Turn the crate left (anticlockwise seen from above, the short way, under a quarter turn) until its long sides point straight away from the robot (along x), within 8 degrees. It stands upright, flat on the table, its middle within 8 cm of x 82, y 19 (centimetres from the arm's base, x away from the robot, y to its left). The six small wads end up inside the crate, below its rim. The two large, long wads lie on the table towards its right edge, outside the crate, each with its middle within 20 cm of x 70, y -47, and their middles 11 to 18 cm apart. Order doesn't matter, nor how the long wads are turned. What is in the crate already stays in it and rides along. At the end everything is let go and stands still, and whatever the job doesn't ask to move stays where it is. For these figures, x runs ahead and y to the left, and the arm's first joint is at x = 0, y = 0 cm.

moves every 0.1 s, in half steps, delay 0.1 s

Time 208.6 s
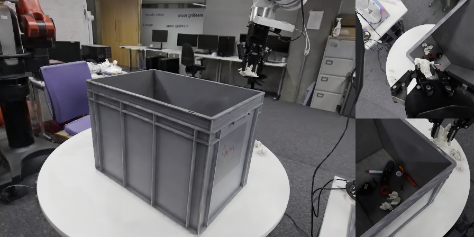C521 R566538474489597480403485483036e663484408

R458522474502508480490
R462534474502508480490
R457544471502508478490
R468538479502508480490
R468546481504510482490
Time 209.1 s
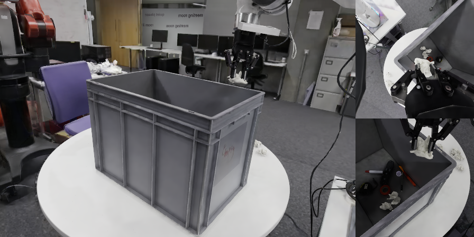C521 R555545467495597477402491482036e656486411

R467552485504510482490
R464562482504510482490
R471550489506510484490
R469556489508508485490
R471562491507508487490
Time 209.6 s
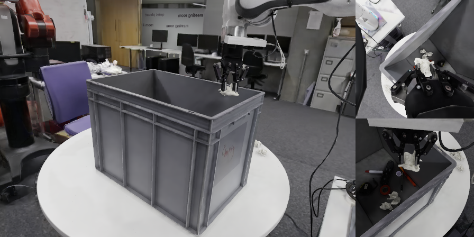C521 R549554462500597474402496482036e649488414

R467570489507510487490
R477558492507510487490
R479564492507510487490
R479570492507510487490
R477580490507510487490
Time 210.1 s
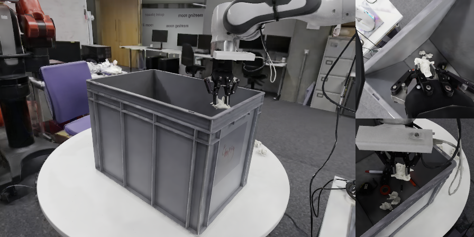C521 R542567458504596472402499482035e642491417

R485566490507508487490
R487572491507508487490
R489576491507508489490
R487584491505510488490
R495568493507510489490
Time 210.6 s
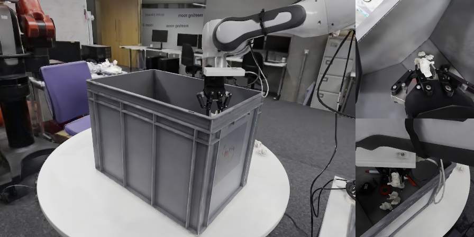C521 R536581455507595470402502482035e636495420

R495572493505510490490
R497576492505510490490
R495586489503510490490
R499570490503510492490
R499574490503510492490
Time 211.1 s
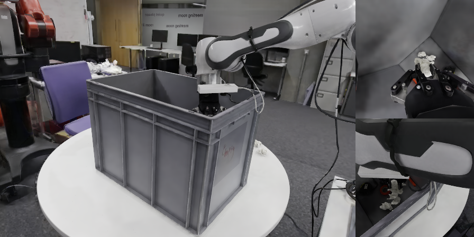C521 R534596454510594469402505483035e631499422

R501578492501510494490
R501586490501510494490
R503570490501510494490
R507574493498510496490
R507576495498508496490
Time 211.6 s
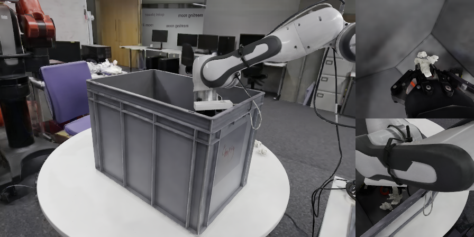C521 R533611454511594466401506486034e626504425

R510584497498508498490
R510568499498506498490
R514572501498506498490
R514574503496506498490
R514578503496506498490
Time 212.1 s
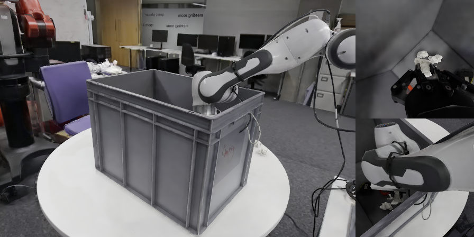C521 R533625454510592463401506489034e622509428

R514562501
R512556499498504500490
R510544499
R510538497500504500490
R512532497
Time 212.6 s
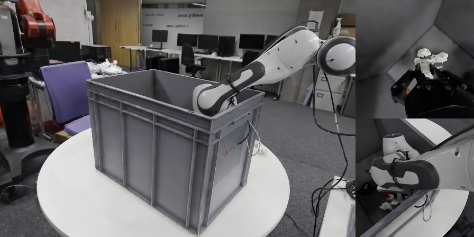C521 R534638455508591460401505490034e619514432

R512528497500504498490
R510518497
R510514497
R510512497
R508514497500502498490
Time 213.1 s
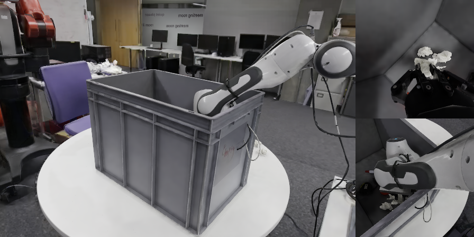C521 R534643455507591459400504492034e617517433

R510516497
R510516497
R508510497
R506504497
R506500497
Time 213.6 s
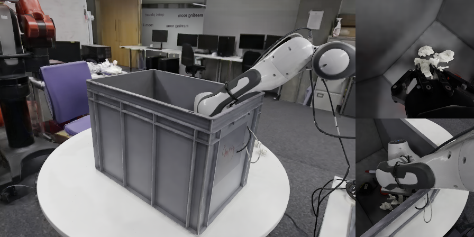C521 R535645455507590458400504492034e617518434

R506498497
R506496497
R506496497
R506496497
R506496497
R506496497
R506496497
R506496499
R504496498
R504496500
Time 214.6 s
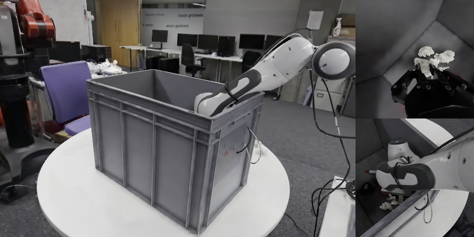C521 R535646455507590458400504492034e617518434

R504498502
R504500502
R504502504
R504504504
R502502504
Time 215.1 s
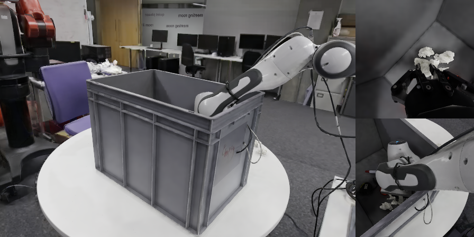C521 R535645454507591458400505493034e617517433

R502502504
hold
hold
hold
hold
R498500500500500500520
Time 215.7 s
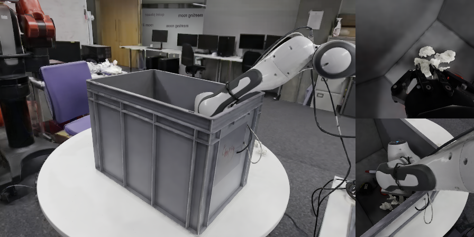C521 R536645455508591459400505493033e617517433

R498500500500500500520
R498500500500500500520
R498500500500500500513
hold
hold
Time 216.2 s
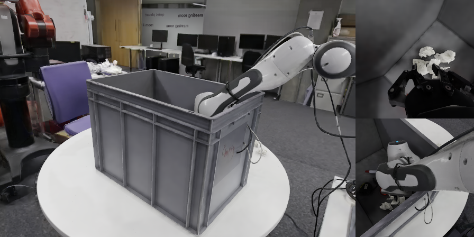C521 R536645455508591459400505492053e617517433

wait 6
R496480502500498498500
R494460499502496498500
R490424497502494496500
R493394493503492492500
R495364493505490490534
R497346494507488491534
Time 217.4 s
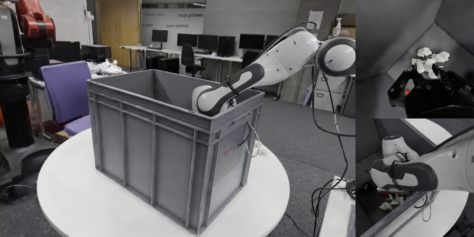C521 R533636455510592462401506490055e619514431

R503340494507488491531
R508338497507488493522
R516342502507488495512
R521344506509490495500
R529346511508490497500
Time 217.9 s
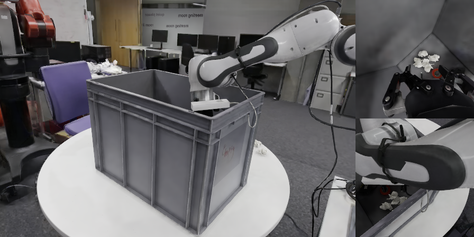C521 R532607455515594469402510483088e625505425

R533348513506490499500
R538348518506490499500
R544350523506490501500
R549354527506488503500
R553356532504488504500
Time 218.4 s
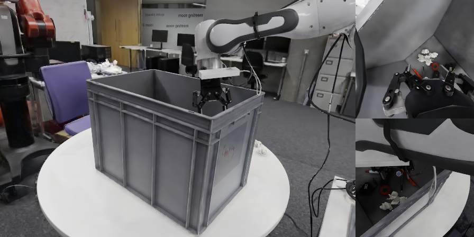C521 R537578459516596476403511481088e633498421

R560362538504486504500
R564364545501484506500
R571372554501484508500
R576378558501482508500
R576404560501484508500
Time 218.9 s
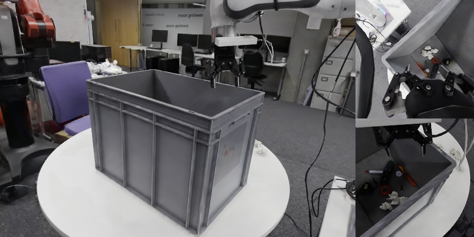C521 R546554466513597482403509478088e640492418

R572426558501484506500
R569444555501484506500
R550466537500486504500
R552482542498486504500
R558494546498484502500
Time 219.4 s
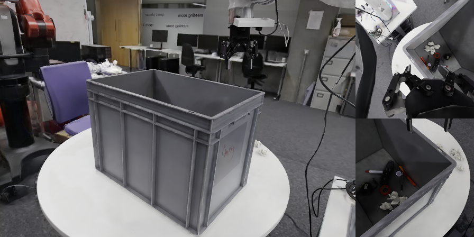C521 R559538479508599487403504475088e648489417

R569502557500484504500
R558506542498486502500
R558520542498486504500
R556532544499486506500
R559546550501484506500
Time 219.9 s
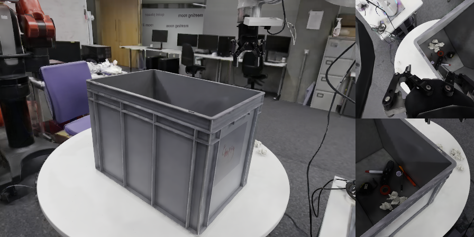C521 R568537488508599487404504472088e651488418

R548540539501486506500
R549548535499486506500
R547556535499486506500
R552566540501486506500
R543556531500488504500
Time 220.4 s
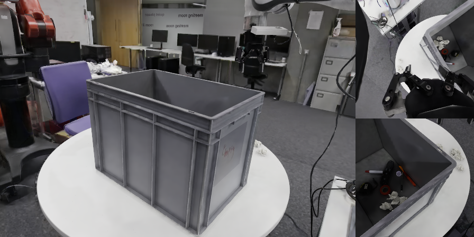C521 R578545498506599489405502469088e655487417

R543560529500488504500
R541564528502486504500
R545574533501486506500
R538560524500486504500
R540564524500488504500
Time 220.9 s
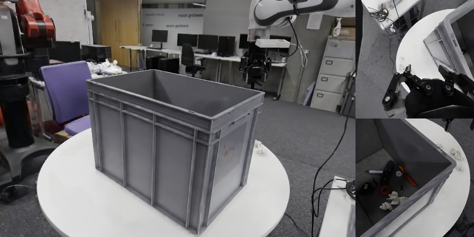C521 R585556505505599490406501466088e657487418

R538566526501488506500
R541576530501488506500
R534564522500488504500
R536568522500488504500
R534572526500488504500
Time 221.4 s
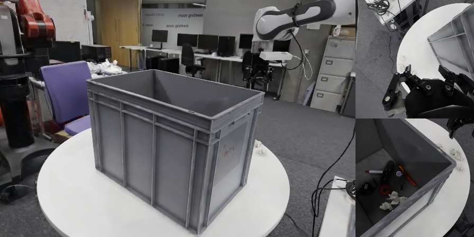C521 R591568511504600491407501464088e658487419

R535582532502488504500
R529570527500488504500
R529574529500488504500
R529576529500488504500
R533586534500488504500
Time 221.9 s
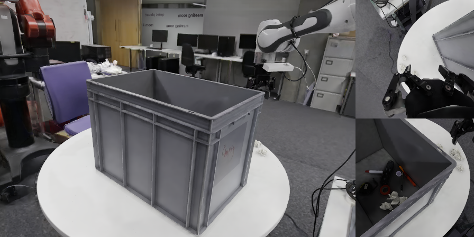C521 R597579516503600493408500462088e657488421

R526570525500490504500
R525574527499490506500
R525578527499490506500
R529586531499490506500
R524572523497490506500
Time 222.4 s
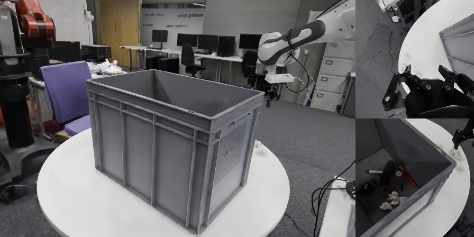C521 R603592522504600495409501459088e656489424

R524576525497490508500
R521578526499492508500
R525588529499492508500
R520572522497492508500
R522576522497492508500
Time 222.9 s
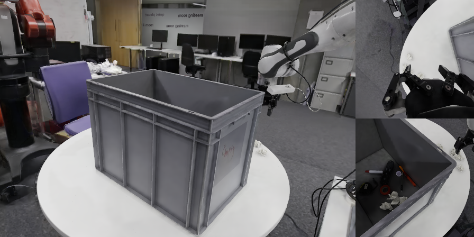C521 R609605527504600496410502457088e653492429

R522580524499492508500
R525588529499492508500
R520574522499492508500
R522578524499492506500
R523580527499492506500
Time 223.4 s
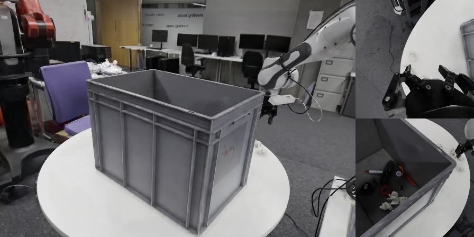C521 R613618531503600497411502455088e650496436

R527590529499492508500
R522574522499492508500
R522574522499494508500
R518568520499494506500
R514564520499494506500
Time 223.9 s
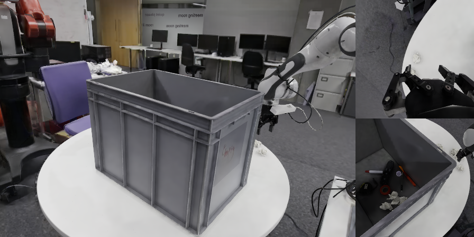C521 R618629535503600499411502454088e648500441

R510560519499492508500
R504548517499494508500
R502540516499494508500
R500534516499494508500
R499530514499494508500
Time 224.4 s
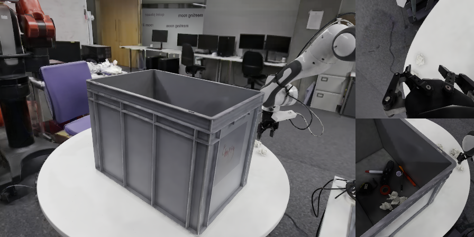C521 R622638538504600500412503453088e647504446

R499530514499496508500
R499530514499496508500
R499530514497496508500
R499530514497494508500
R497526512497496508500
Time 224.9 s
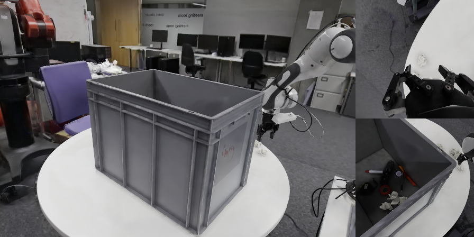C521 R623641539503600500412503452088e647505448

R495520510499496508500
R493516507499496508500
R491514507499496508500
R493512505497496508500
R493512505497496508500
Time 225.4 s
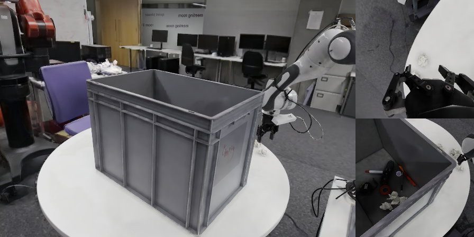C521 R623643540503600501412503452088e646507449

R495510506497496506500
R498508504
R498504502
hold
hold
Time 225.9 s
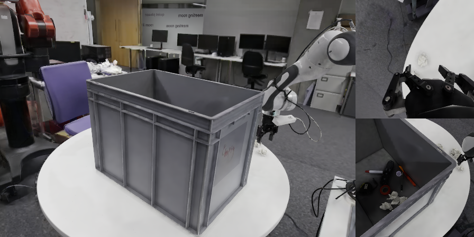C521 R623645541500600499413500450088e647508451

hold
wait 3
R502518498
R502538500
R502554500
R502560502
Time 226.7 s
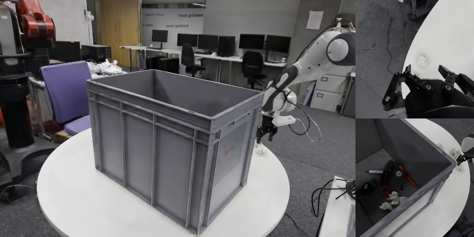C521 R623647540500600499413499450088e647509451

R502556504
R499546506
R499534508
R497526508
R497522508
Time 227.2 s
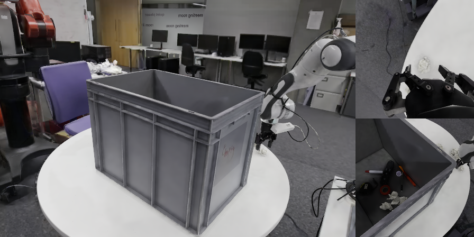C521 R623656540500600499413500450088e645513455

R497520508
R499522506
R499522506
R499518506502500500460
R499512506502500500460
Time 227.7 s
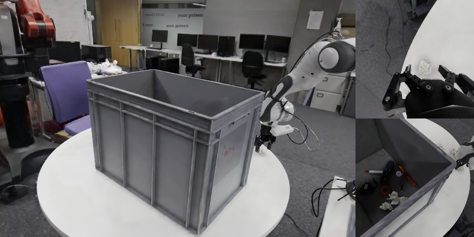C521 R623659540500600499413500450086e645515457

R497506506502500500460
R498504504502500500460
R498502504502500500460
R500502502500500500460
R500502502500500500460
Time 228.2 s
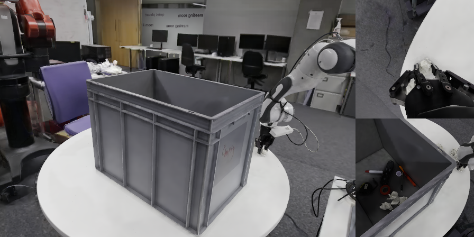C521 R623660540500600500413500450044e644516457

R500502500500500500466
R500502500500500500466
R500502500500500500466
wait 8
R494474495
R489446491498500500490
R480406480496502500490
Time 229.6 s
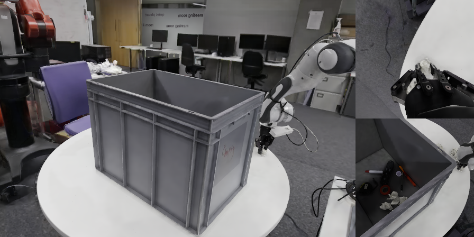C521 R623660541500600500413500450035e645515457

R473368467492502497490
R469338453490504497490
R480368456492504495490
R485364448493506493490
R488366438491506491490
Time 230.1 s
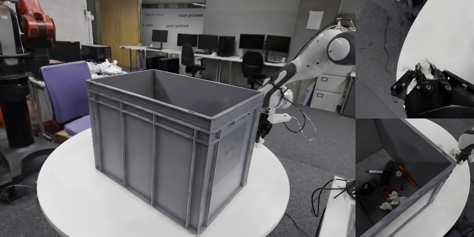C521 R615641540497600498414497450035e647507449

R485354430489508491490
R477340425489508491490
R474332425491508491490
R472332425491508491490
R471336427493508491490
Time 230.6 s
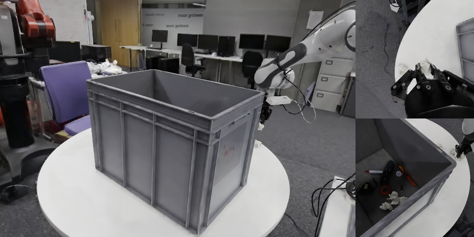C521 R607616531498600493413495452035e650497438

R471340427493508491490
R469344426493508491490
R467348426491508491490
R465350426491506489490
R463352426493506489490
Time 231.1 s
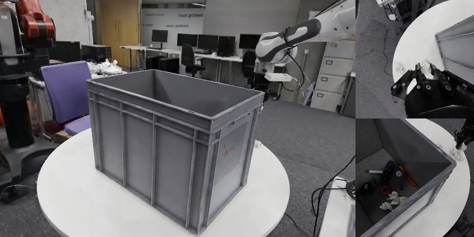C521 R597588520498599488412493453035e655490427

R459354425493508489490
R458356423493508489490
R456358423493508489490
R452364419493508489490
R448368416493510489490
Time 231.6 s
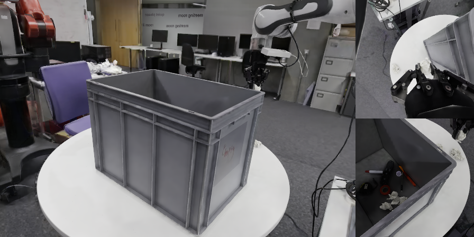C521 R586562508499599484412492454035e656488421

R439378409491510489490
R431386405491510491490
R433412409489510491490
R434438417489510491490
R437458425489510491490
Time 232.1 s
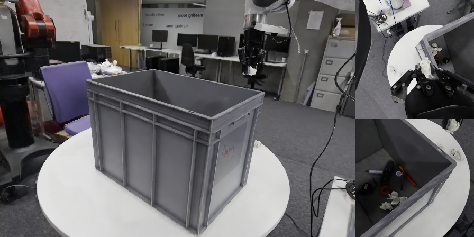C521 R573542491501598481411492455035e653488419

R455474445491508491490
R455490445491508491490
R454500441491510491490
R447506430489510491490
R458504439491508491490
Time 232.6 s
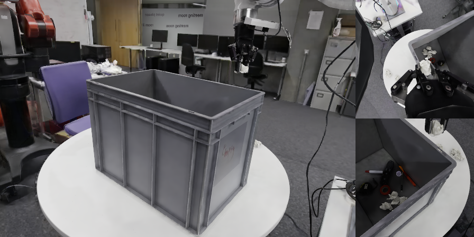C521 R562540481503597476410492457035e648490420

R460516440491508491490
R460526442491508491490
R456538437491510493490
R463532448493510493490
R465542450493510493490
